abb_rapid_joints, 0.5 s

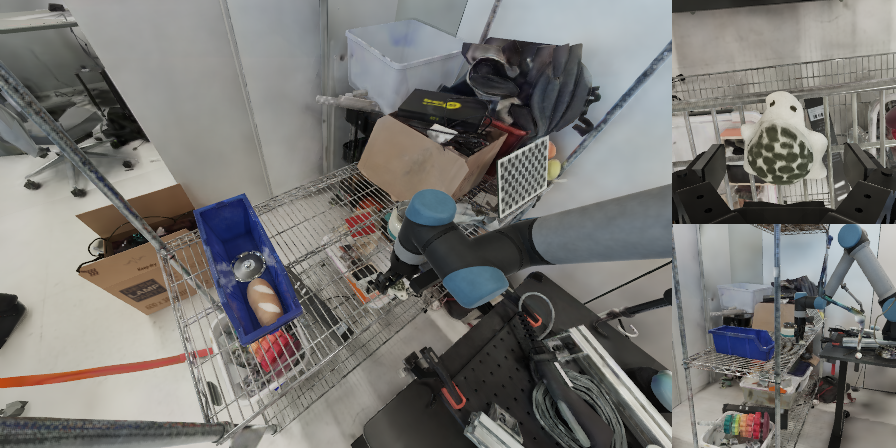R joints -192 -54 116 -152 -90 -188, 552 23 19, 0 0 -100, 6 100 0, 78. Camera 402 322 597, 53 -36 -76, -54 -84 2
MoveAbsJ [-191.7,-54.2,115.6,-151.6,-89.9,-188.3], vmax, fine, tool0;
g_MoveTo 77.6;

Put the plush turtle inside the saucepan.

MoveAbsJ [-191.7,-53.5,115.8,-152.4,-89.9,-188.4], vmax, fine, tool0;
g_MoveTo 37.5;
